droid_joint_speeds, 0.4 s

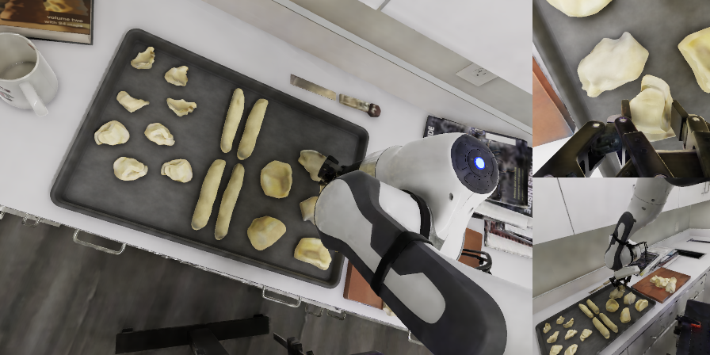R joints -2 21 -14 -128 8 154 15, 553 -157 104, 9 -4 -99, 61 79 2, 40. Camera 449 200 724, 19 -32 -93, -7 -95 32

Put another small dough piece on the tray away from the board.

[0.14, 0.06, 0.06, 0.07, -0.07, 0.01, 0.05, 1.00]
